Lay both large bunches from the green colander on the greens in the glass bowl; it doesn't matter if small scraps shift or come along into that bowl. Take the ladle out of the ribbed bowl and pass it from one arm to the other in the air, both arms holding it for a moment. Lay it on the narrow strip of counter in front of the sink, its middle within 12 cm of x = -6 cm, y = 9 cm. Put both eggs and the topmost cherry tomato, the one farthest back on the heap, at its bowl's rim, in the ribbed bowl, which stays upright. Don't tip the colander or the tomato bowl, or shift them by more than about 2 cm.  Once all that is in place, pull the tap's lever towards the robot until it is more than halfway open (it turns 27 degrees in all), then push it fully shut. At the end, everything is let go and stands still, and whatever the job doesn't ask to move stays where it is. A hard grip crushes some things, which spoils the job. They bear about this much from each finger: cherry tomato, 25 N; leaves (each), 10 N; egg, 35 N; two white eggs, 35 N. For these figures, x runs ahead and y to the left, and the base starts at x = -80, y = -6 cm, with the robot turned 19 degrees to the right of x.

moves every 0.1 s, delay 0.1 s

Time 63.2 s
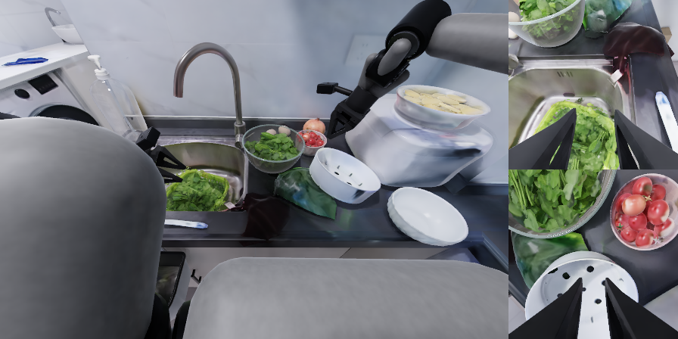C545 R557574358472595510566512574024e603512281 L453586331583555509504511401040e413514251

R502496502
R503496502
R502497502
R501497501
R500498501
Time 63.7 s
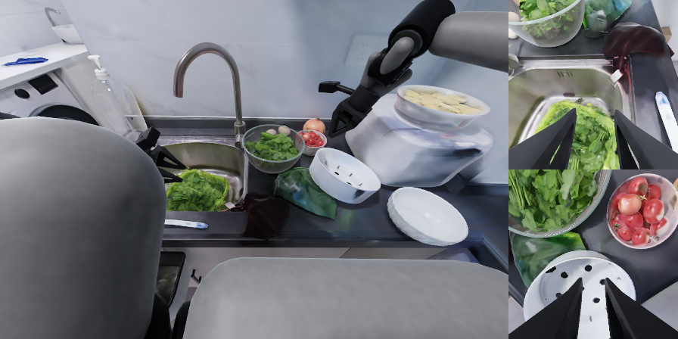C545 R558573358472595511566511574024e603512281 L453586331583555509504511401040e413514251

hold
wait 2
R497502513500500499515
R495504526500501499515
R490506534499501500508
R487508535
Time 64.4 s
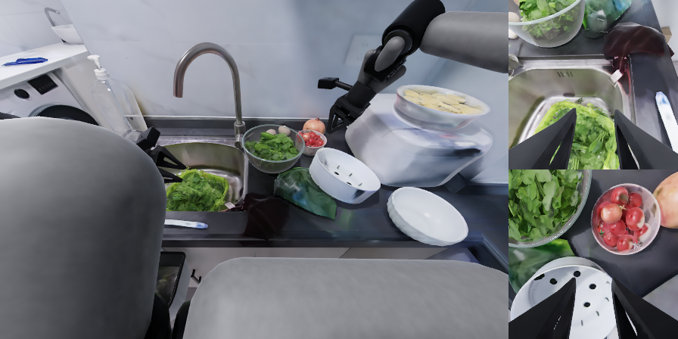C545 R559573366474595514568508572038e600513285 L453586331583555509504511401040e413514251

R487511534497500501500
R486511531
R486514520
R487516510
R490519504
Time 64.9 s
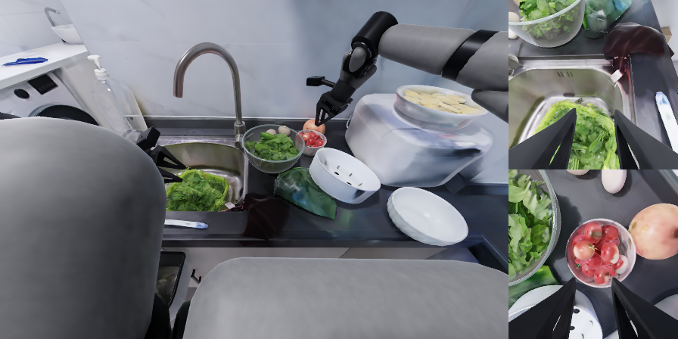C545 R555578382474596513569510572038e588517297 L453586331583555509504511401040e413514251

R494521501
R497514499
R498505499
hold
R499501499
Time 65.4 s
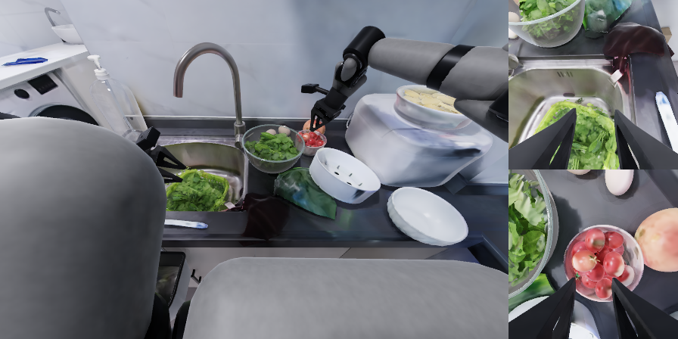C545 R554583383473596512569510572038e587520299 L453586331583555509504511401040e413514251

R499502499
R498502499
R498501499
hold
hold
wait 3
